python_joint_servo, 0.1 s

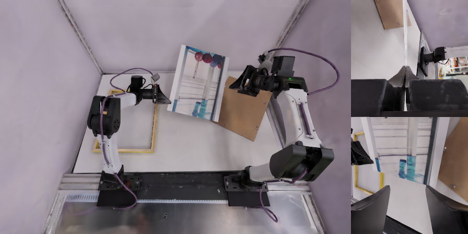R joints -9 84 86 -47 -34 17, 369 -250 288, 66 47 -58, 7 -81 -58, 56. L joints -9 122 76 10 75 -31, 405 69 141, 6 -99 -15, -41 -16 90, 1. Camera -120 10 856, 51 3 -86, 1 -100 -3
right.servo_j([-0.148, 1.467, 1.498, -0.814, -0.598, 0.300])
right.gripper.move(0.056)
left.servo_j([-0.157, 2.129, 1.334, 0.178, 1.309, -0.547])
left.gripper.move(0.001)

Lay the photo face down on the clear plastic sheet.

left.servo_j([-0.079, 2.078, 1.397, 0.104, 1.340, -0.140])
left.gripper.move(0.000)
